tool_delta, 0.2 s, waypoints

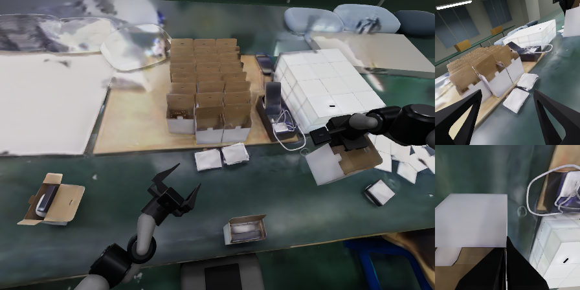R 408 483 293, 8 99 7, -21 -5 98, 2. L -34 496 177, 58 8 81, 75 34 -57, 76. Camera 694, 8 87 49, 100 -10 0

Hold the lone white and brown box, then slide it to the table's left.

R509502481502505530498 L542529551492505506502
